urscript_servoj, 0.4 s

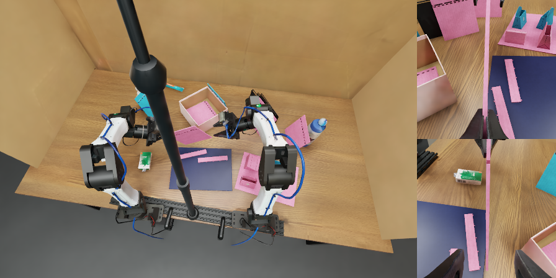R joints 8 104 83 -63 -62 -90, 334 -56 209, -6 88 -47, 99 13 11, 43. L joints 12 95 63 -60 68 96, 307 149 188, 17 -91 -38, -99 -15 -7, 4. Camera -126 -47 1003, 46 2 -89, 8 -100 1
servoj([0.1376, 1.8167, 1.4488, -1.0969, -1.0824, -1.5771]) # right
rq_move(140) # right
servoj([0.2048, 1.6498, 1.1066, -1.0392, 1.1821, 1.6797]) # left
rq_move(244) # left

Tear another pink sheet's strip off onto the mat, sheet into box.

servoj([0.1538, 1.8114, 1.4448, -1.0936, -1.0811, -1.5676]) # right
rq_move(138) # right
servoj([0.2057, 1.6154, 1.0993, -1.0382, 1.2201, 1.6830]) # left
rq_move(255) # left
